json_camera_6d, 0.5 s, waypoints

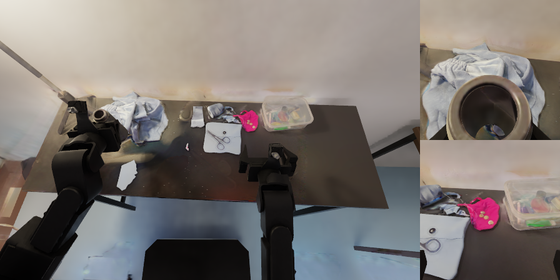R 154 26 564, 4 -70 72, 100 0 -5, 99. L -282 -44 542, -6 -55 84, 100 -8 2, 45. Camera 659, -2 -43 -90
{"right": {"position": [0.154, 0.026, 0.564], "rotation": [-0.040, -0.717, -0.696, 0.999, -0.004, -0.054], "gripper": 0.099}, "left": {"position": [-0.282, -0.044, 0.542], "rotation": [-0.054, -0.833, -0.550, 0.997, -0.077, 0.018], "gripper": 0.045}}

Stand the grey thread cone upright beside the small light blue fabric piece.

{"right": {"position": [0.156, 0.025, 0.563], "rotation": [-0.040, -0.717, -0.696, 0.999, -0.004, -0.054], "gripper": 0.099}, "left": {"position": [-0.358, 0.031, 0.528], "rotation": [-0.059, -0.844, -0.533, 0.996, -0.082, 0.020], "gripper": 0.039}}
